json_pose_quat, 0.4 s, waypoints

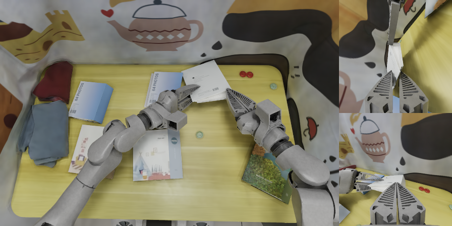R 584 -235 119, 83 41 -39, 43 -90 -3, 0. L 615 -128 67, 61 -70 -36, -55 -5 -84, 20. Camera 278 -47 780, 33 2 -94, 2 -100 -2
{"right": {"position": [0.584, -0.235, 0.119], "rotation": [0.134, -0.815, -0.175, -0.536], "gripper": 0.000}, "left": {"position": [0.615, -0.128, 0.067], "rotation": [0.073, -0.458, 0.686, -0.561], "gripper": 0.020}}

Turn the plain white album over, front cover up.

{"right": {"position": [0.561, -0.244, 0.122], "rotation": [0.135, -0.815, -0.173, -0.537]}, "left": {"position": [0.611, -0.131, 0.089], "rotation": [0.069, -0.455, 0.686, -0.563], "gripper": 0.000}}
